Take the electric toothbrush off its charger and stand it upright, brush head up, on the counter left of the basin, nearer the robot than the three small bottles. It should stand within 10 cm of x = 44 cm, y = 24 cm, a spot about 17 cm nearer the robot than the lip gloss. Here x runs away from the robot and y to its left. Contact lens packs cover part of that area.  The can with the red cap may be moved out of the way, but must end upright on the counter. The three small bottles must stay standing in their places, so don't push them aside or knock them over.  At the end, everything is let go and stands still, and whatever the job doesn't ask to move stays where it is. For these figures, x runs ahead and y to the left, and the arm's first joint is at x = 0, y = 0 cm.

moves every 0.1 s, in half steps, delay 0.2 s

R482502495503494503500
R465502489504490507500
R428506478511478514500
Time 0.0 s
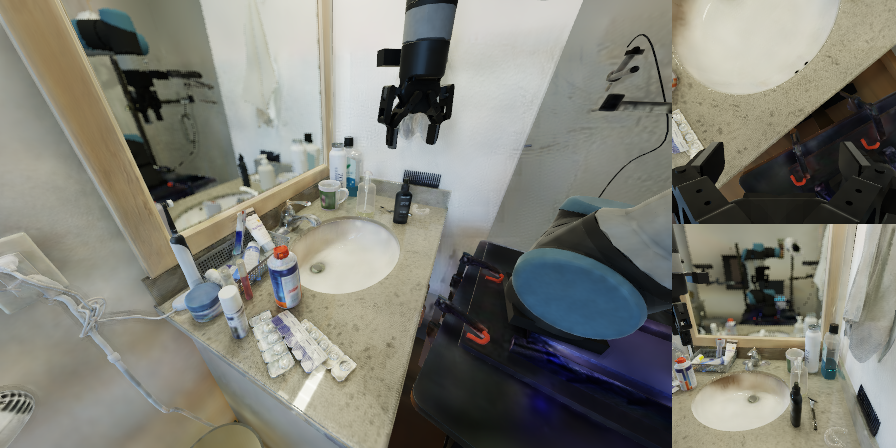C530 R537527367502600498593499536085

R396510467514468520500
R361518457519456529500
R334522449522448532500
R316528442525442537500
R306530437526438539500
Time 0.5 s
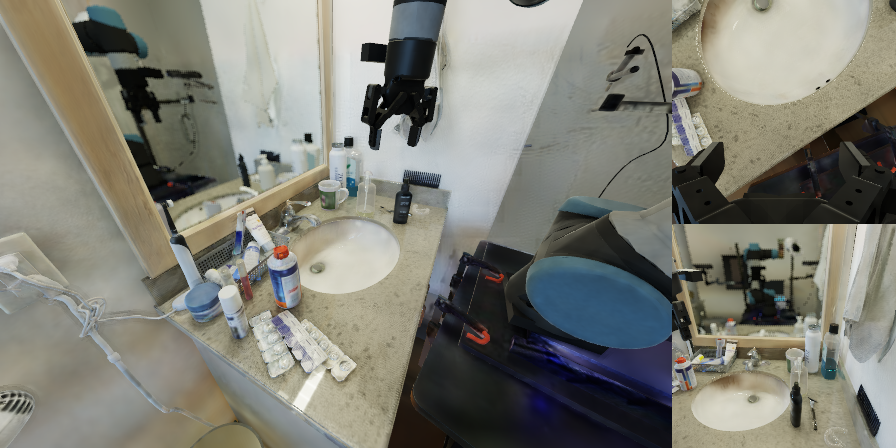C530 R523528364491599506587505549085

R300536437526436539500
R299538436528436537500
R299544439529436539500
R300548440529436539500
R303556443528436540500
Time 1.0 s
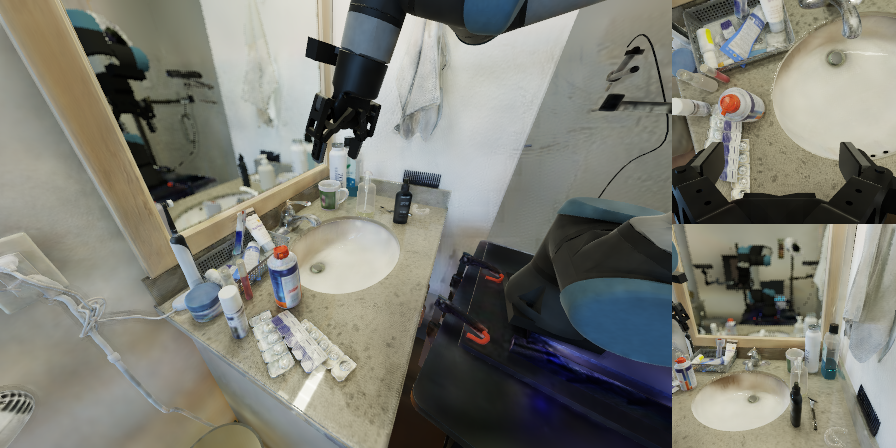C530 R492532356468594513565511575085

R304562444528436540500
R307574450528436540500
R311582454529436539500
R328586463526440536500
R345588472525446532500
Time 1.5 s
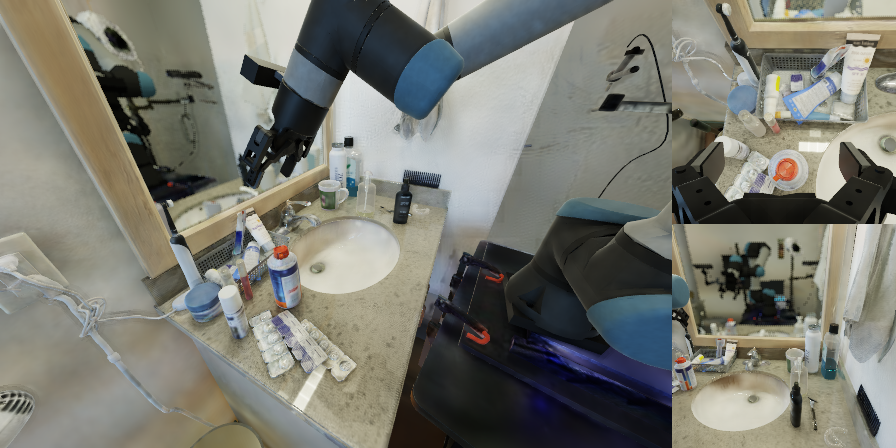C530 R462540349445582512534509594085

R380578480519456526500
R408568486515464521500
R441548490511476514500
R465532492506486509500
R482518495504492504500
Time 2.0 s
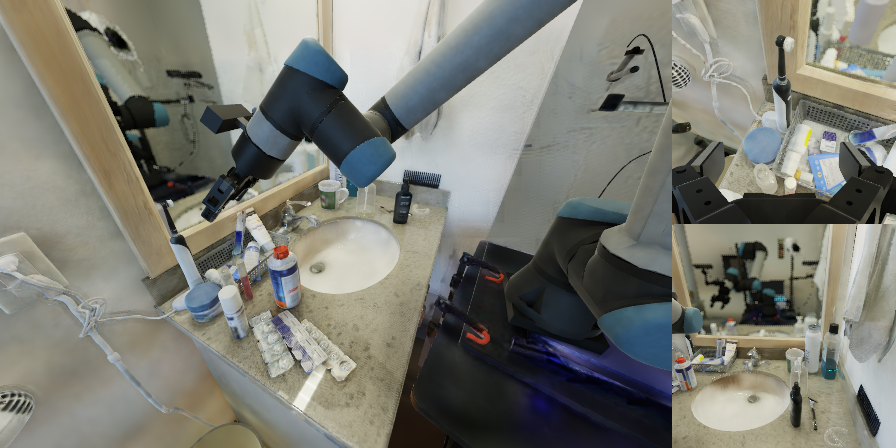C530 R442552346430572505509501600085

R493510496
R496506496
R499504496
R499504496
R500504497
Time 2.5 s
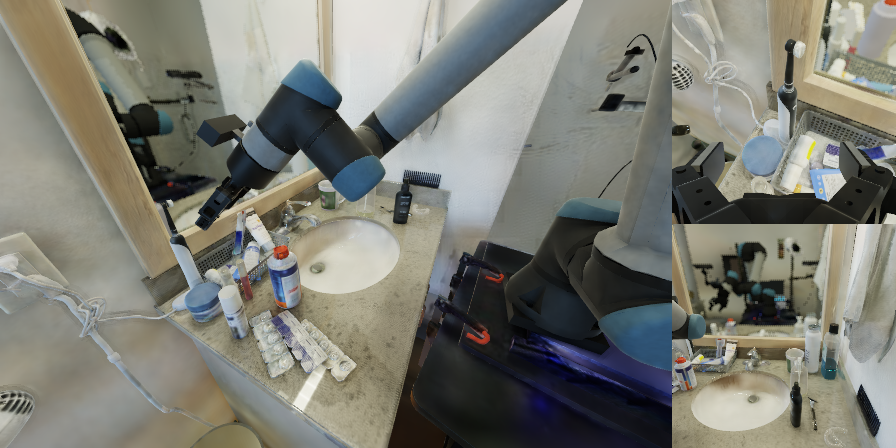C530 R440553345429571505507500600085

hold
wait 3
R486510503
R472522505
R443544510500500500492
R421562516500500500492
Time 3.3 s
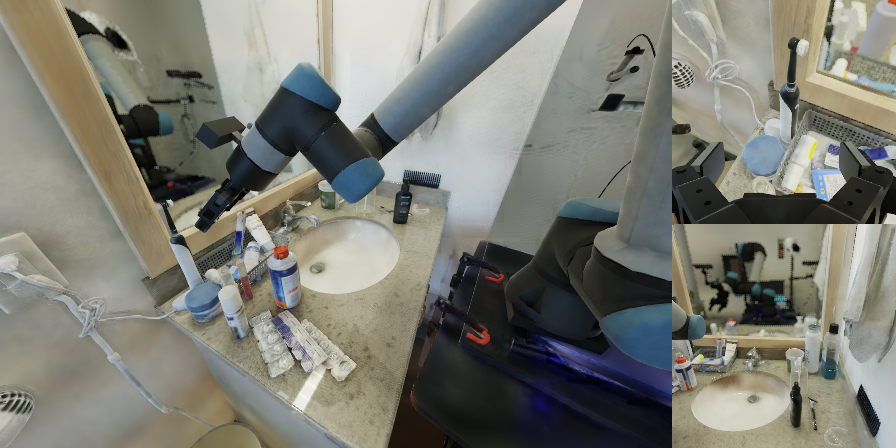C530 R439554345429571504506500600085

R402578520500500500489
R391590519500502500489
R389596518500502500490
R389598515500502500493
R406586513500500500492
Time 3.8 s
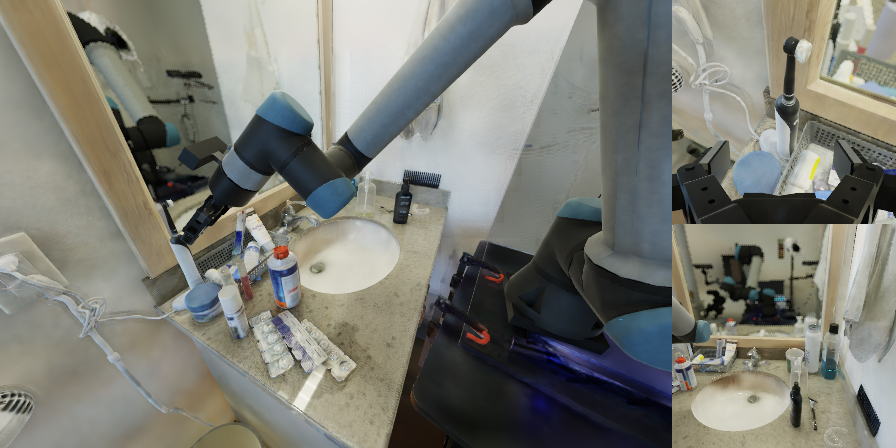C530 R426565347430571504506500600076

R421572510500500500493
R440556507500500500492
R453544506500500500493
R469530505500502500495
R479518504
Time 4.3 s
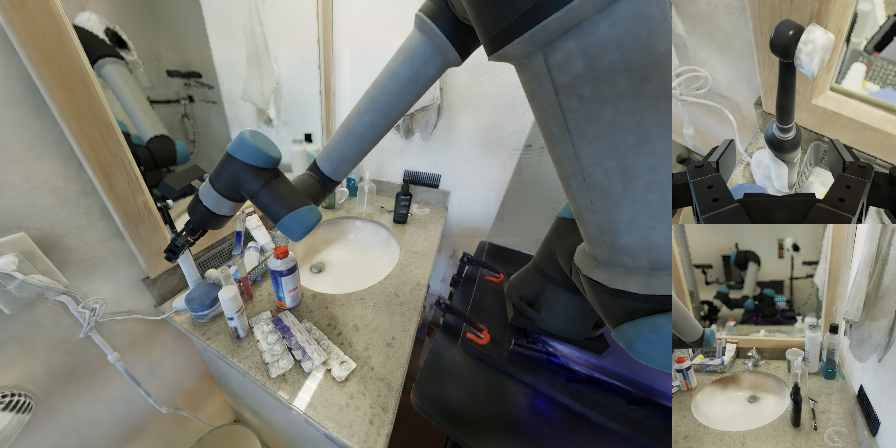C530 R413577349430571504506500600067

R489510503
R494504503
R497502503
hold
hold
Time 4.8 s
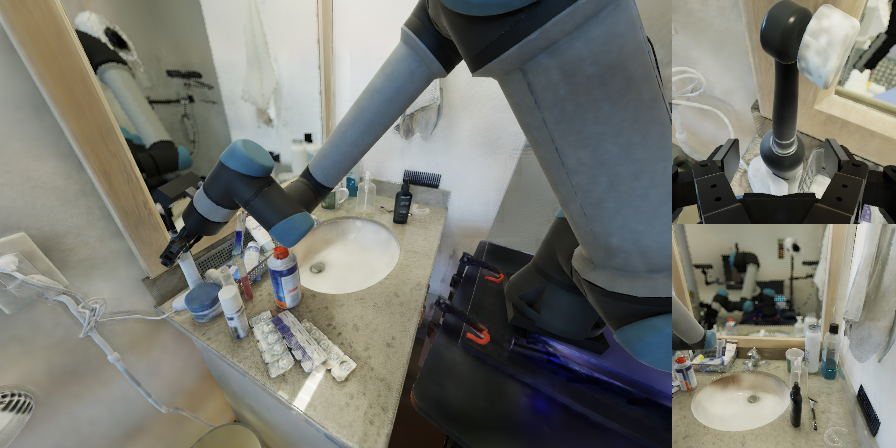C530 R411579349430571504506500600064

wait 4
R500500500500500500460
R500500500500500500460
R500500500500500500460
hold
R500500500500500500460
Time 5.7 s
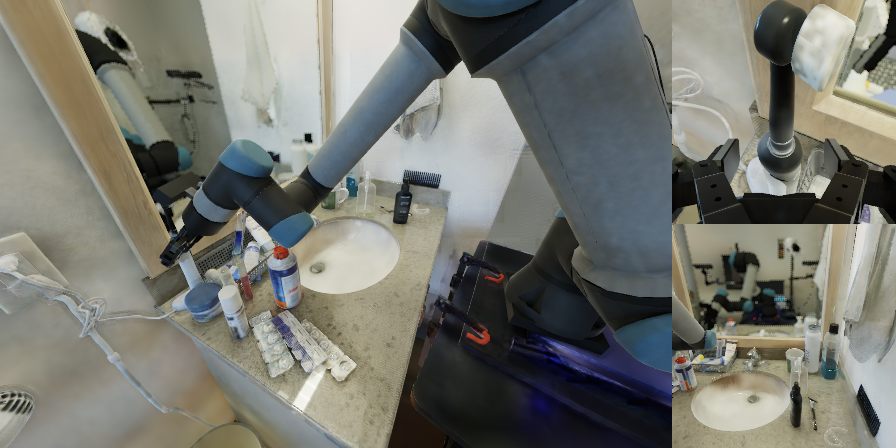C530 R411579349430571505507500600047

R500500500500500500461
R500500500500500500475
R500500500500500500474
R500500500500500500474
hold
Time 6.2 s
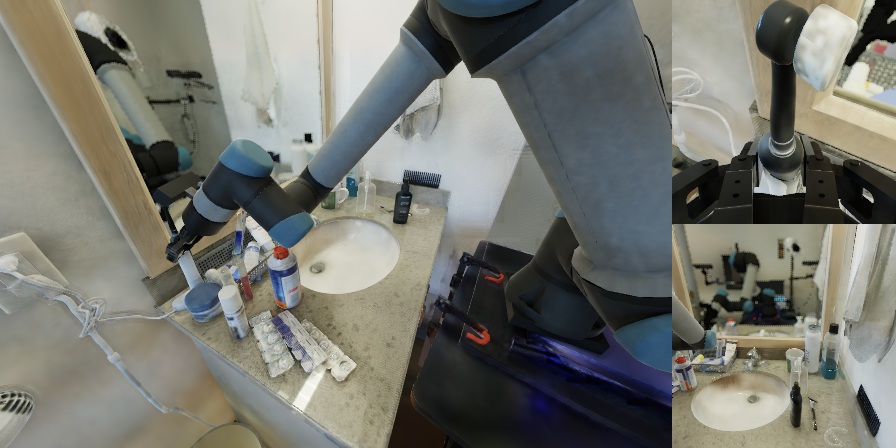C530 R411579349430571505507500600026

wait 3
R500486500
R500470500
R500440500
R500410500
R506368497500498500490
R511336497500496500490
R538318491500490500490
R562308487500486503490
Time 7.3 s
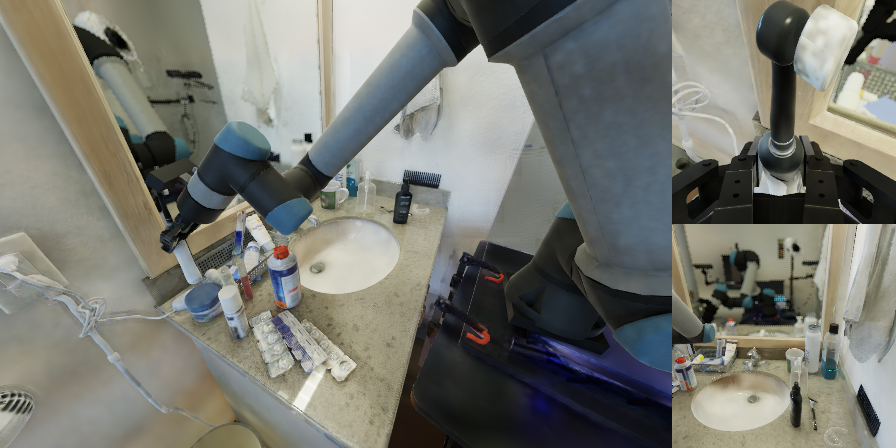C530 R412565349430571504506500600026

R606332481500478503490
R643360473500472503490
R675404468500466500490
R694438462500460500490
R707466458500458500490
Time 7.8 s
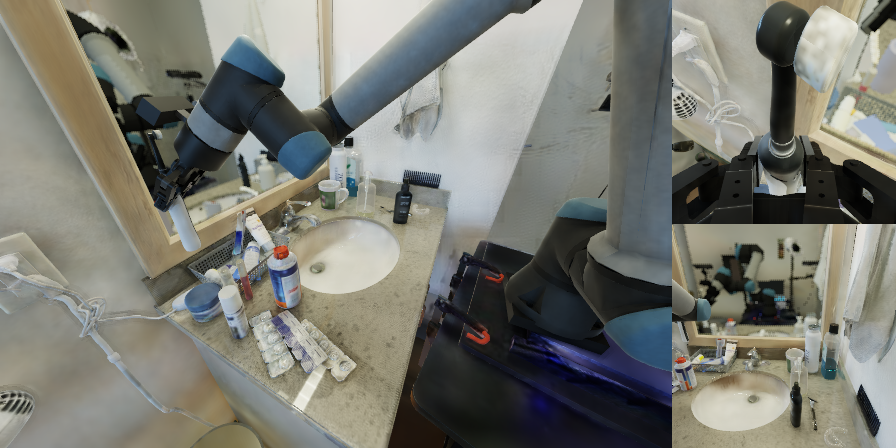C530 R425543346429571497496500600026

R714482457500456500490
R717492457500456500490
R719496456499456501490
R716512456499458501490
R713524456499462501490
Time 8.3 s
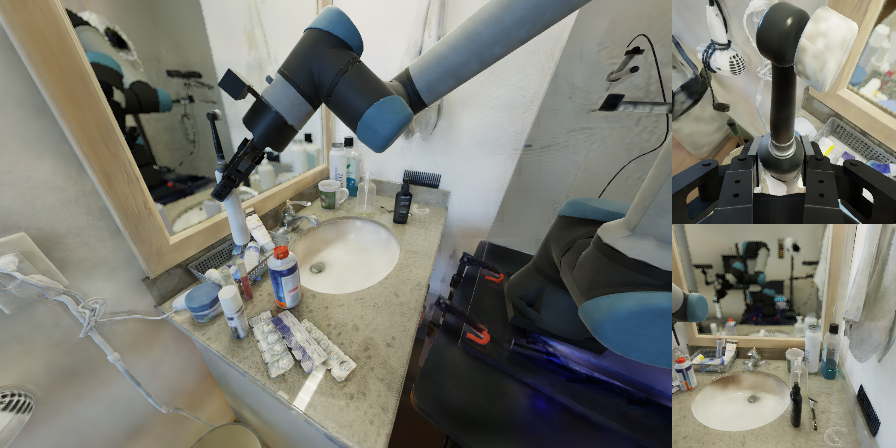C530 R456539340432571481474500596026

R687568461499468501490
R663606465499472501490
R621648472500480503490
R587678480499488501490
R554682487501494501490
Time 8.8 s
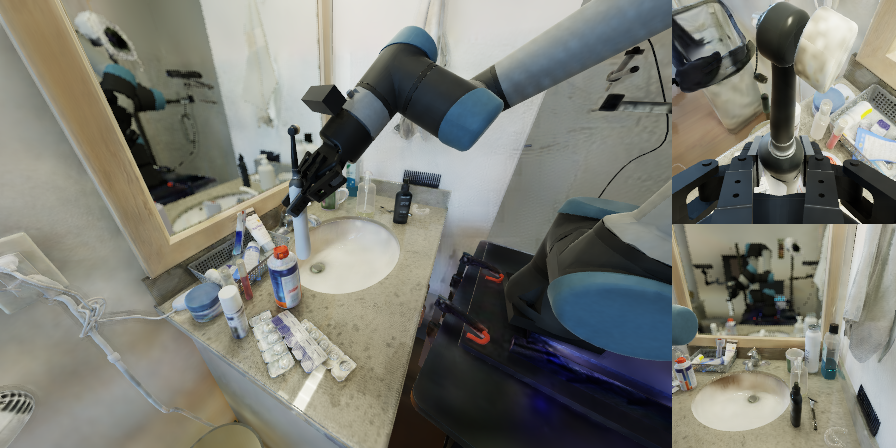C530 R486550334437571469456500590026

R531678492
R519646493
R511616495
R509576497
R506546500
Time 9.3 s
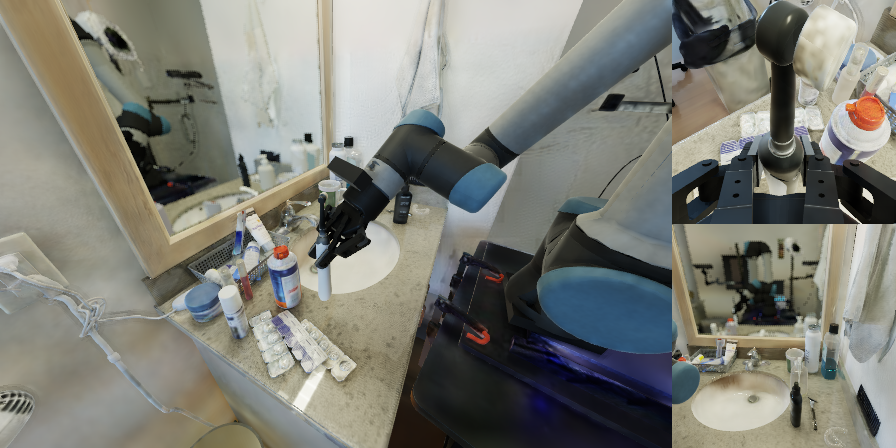C530 R490573333437571468454500589026

R504526501
R503512500
R503506500
R503504500
hold
